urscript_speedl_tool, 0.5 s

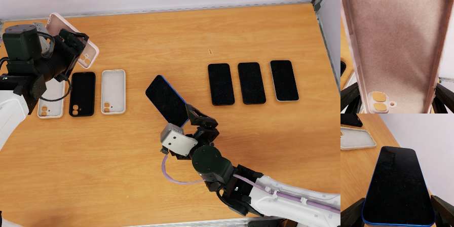R 26 667 231, -40 30 86, 51 -71 48, 72. L -247 627 415, 30 58 76, 58 -74 34, 75. Camera 816, -1 94 35, 100 1 0

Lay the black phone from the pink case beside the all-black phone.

speedl(in_tool([-0.073, -0.005, 0.088, -0.18, -0.22, 0.67]), a=5) # right
rq_move(88) # right
speedl(in_tool([0.080, -0.113, 0.004, 0.44, -0.09, 0.39]), a=5) # left
rq_move(88) # left
